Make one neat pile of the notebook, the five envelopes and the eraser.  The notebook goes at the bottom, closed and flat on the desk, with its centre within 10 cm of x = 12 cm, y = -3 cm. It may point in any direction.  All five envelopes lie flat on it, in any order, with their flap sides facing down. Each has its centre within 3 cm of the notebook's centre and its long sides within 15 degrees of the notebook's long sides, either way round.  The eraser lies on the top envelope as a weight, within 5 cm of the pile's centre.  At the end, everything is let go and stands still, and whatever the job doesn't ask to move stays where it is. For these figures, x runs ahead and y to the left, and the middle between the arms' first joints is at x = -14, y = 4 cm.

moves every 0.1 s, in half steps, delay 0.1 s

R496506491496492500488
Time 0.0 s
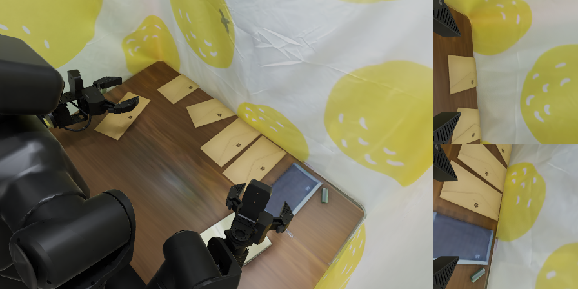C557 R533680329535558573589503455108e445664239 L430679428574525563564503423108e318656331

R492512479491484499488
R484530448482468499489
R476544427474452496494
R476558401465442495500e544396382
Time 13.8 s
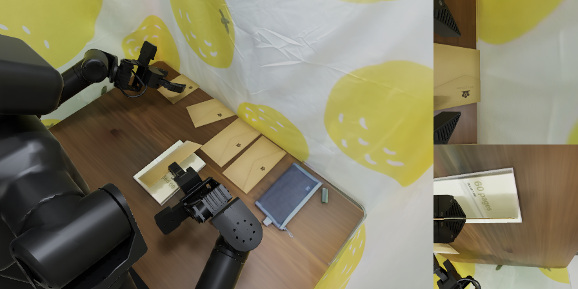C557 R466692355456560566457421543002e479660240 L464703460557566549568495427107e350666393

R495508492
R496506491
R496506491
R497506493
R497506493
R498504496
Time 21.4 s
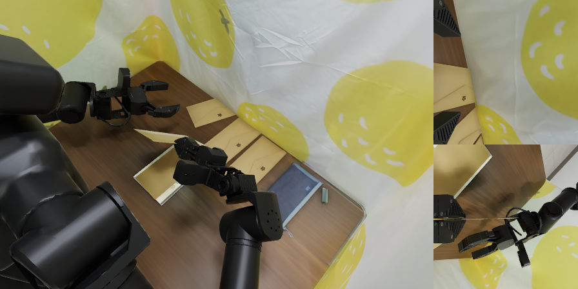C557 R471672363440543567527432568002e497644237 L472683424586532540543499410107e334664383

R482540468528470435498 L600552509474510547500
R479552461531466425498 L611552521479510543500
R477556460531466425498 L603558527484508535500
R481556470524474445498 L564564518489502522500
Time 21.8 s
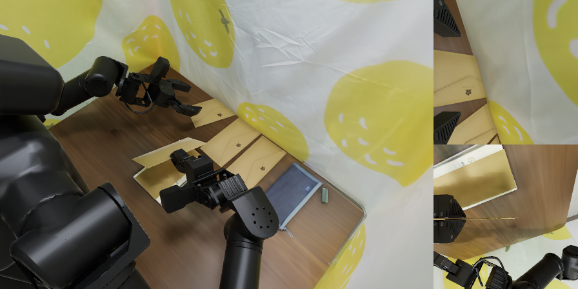C557 R467683356451558565473419552002e496645235 L490698426573563527538496407107e357667393

R486552480517482464498 L537544513496500507500
R494538491508492484498 L511528505
R497522498 L503512499
R502512501
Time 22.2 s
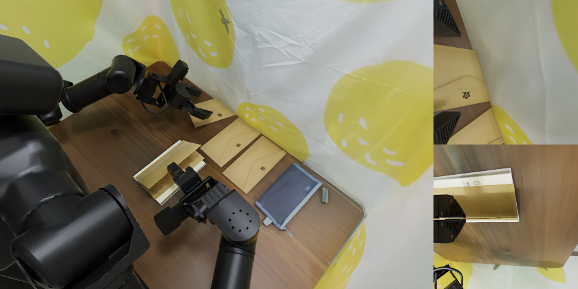C557 R465691354455561565456421543002e492647234 L495703427571566526538495408107e367667395

R500506500
R503504499
R503504499
R502504501
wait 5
R501508498500500500514 L501516498
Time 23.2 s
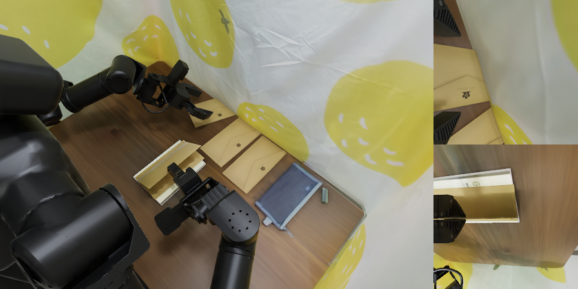C557 R465691354454560565456421543002e491648234 L495704427571566526538495408107e367667395

R502512497500500500514 L502532497
R500524496501500503511 L499536495
R499536497501500503505 L498528496
R500542496 L498518499
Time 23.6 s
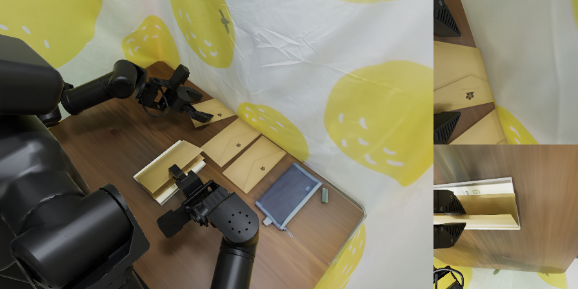C557 R467698353455562565455422544014e490649234 L495708427571565526538495408107e367667394

R500536496 L498516499
R514516485 L502510489
R523500474 L505506480
R532480470 L502508480502500504500
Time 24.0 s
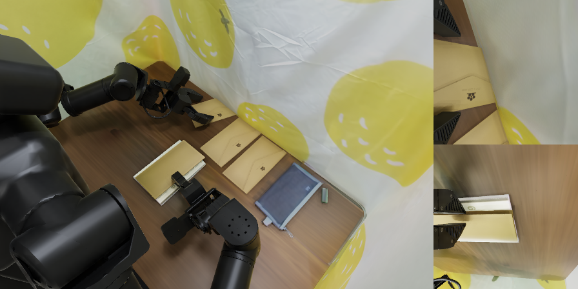C557 R469703350455561565456421543015e489648234 L496710426571565526538495408108e367668394

R529464471 L498510487505502503500
R521462489498506508522 L498510492505502503500
R513472506492514514522 L497510493504502505500
R516464524480530532517 L497508493502500504489
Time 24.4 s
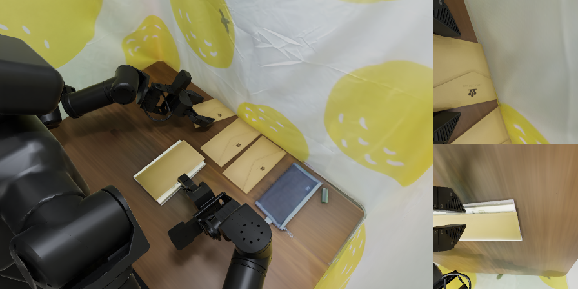C557 R475698347456562565462421548031e492644231 L496710425570565529538500407108e367668393

R519450535470542550507 L494506494499500502489
R526446539464548560500 L494506494499500502490
R525442541463550564500 L491508495499500502494
R520446536468544567500 L491500495499502502494
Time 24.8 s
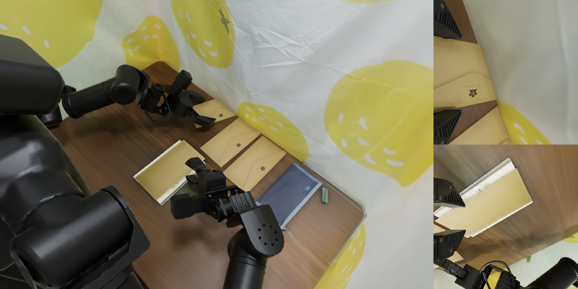C557 R481688355454560566515432572037e494642231 L496710425570565529538500408104e367668393

R516450531474540571500 L491492495499502502494
R516456531479538574500 L486464489502500497504
R516456531482538576500 L481436481506500487500
R521458531481540577500 L471412464509502473500
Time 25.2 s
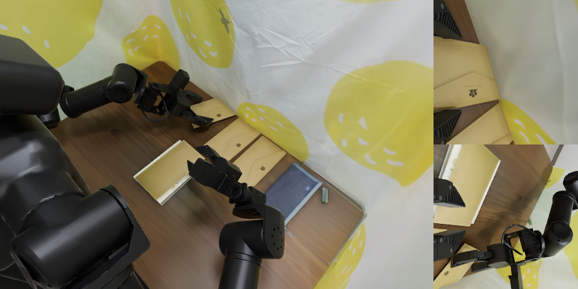C557 R484680361445545570563467570037e493644232 L494704422572563529537500407104e361668392

R522456530480540579500 L459404447512504461500
R519454530482540580500 L453406423518508448500
R522456530482540580500 L451410407521508438500
R520458529481538577500e463540515 L453430397519510441500e405496421
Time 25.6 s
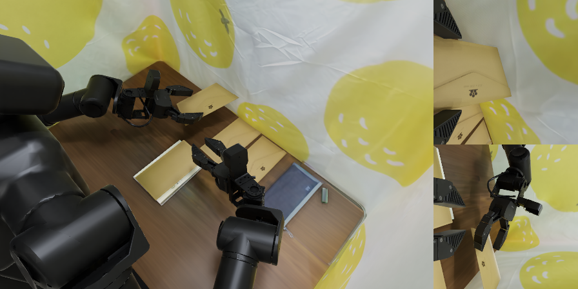C557 R488672367447524581584522549037e488649233 L486682411590527533534501406104e343668384

R523458528480538575500e459546522 L457442401517510445500
R516458535487532564500 L467464435510504460500
R510464541488526554500 L478484459506502475500
R501478540494518534500 L492490483503502488500
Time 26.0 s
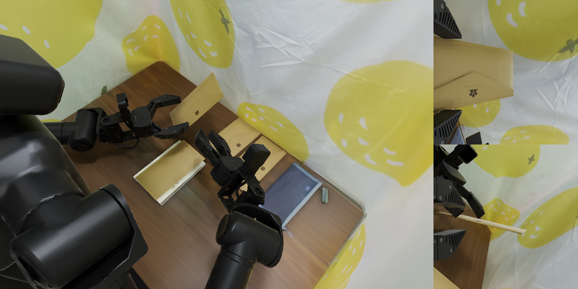C557 R491667373458513590571566524037e482656238 L480672396595495530530500405104e333668374

R495484535500508516500 L496500495
R493492519500502507500 L499498502
R496494507
R499494502
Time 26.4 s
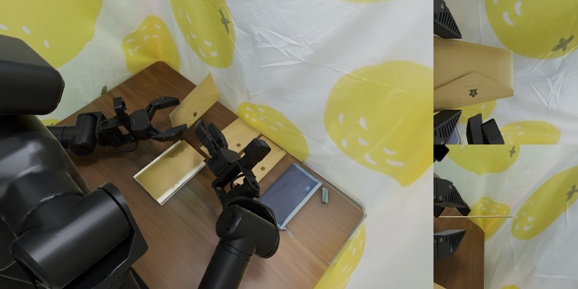C557 R491665377461511591568570521037e480660242 L479673395596494529529500404104e333669372

R497494501
R497494501
R497494501
R500496500
hold
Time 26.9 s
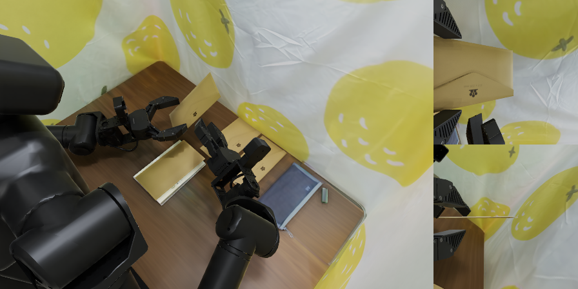C557 R490665377461511591568571521037e480660242 L479672395595493529529500404104e333669372

hold
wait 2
R492502516
R486504534
R480506544500500500479
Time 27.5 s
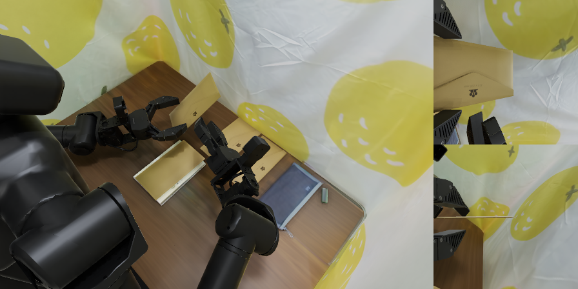C557 R489665380461511592568571521037e480661244 L479672395595493529529500404104e333669372

R478506548500500500479
R484504530502500501467
R493500512502500501477
R501502503500500500488
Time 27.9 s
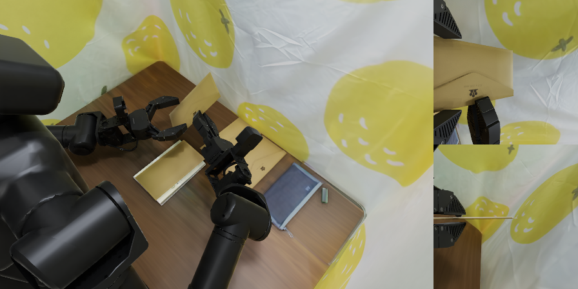C557 R487665386461510592568571521002e480663249 L479672395595493529529500404104e333669372

hold
L498500499500500500514
hold
R496502495505494489499 L484498495
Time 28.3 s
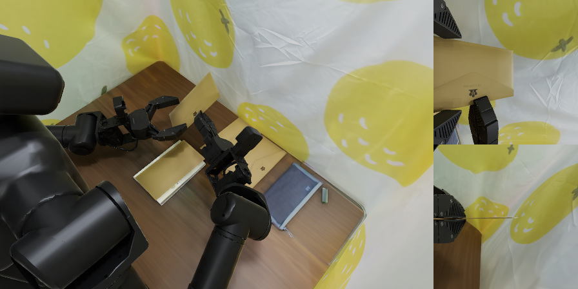C557 R486665386461510592567571521002e481663248 L479672395595493529529500404106e332668372

R491502488510488476498 L471494490
R481502474519478453498 L461494499500498500500
R472504465525470436498 L457492509
R467506459527466428498 L440496545500490500500
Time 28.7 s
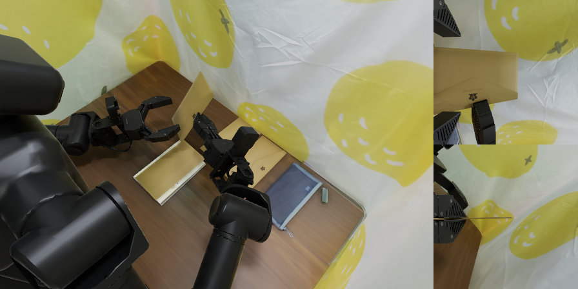C557 R484665382452511587582542539002e484659245 L472671395595493530530500404107e327664373

R464508455528464426498 L425498574502482501500
R465508453531462423498 L422504605501476503500
R467510454532462421498e511482486 L426508621498472503500
R469518455532462421498e508490491 L451516623491464515460e481486496
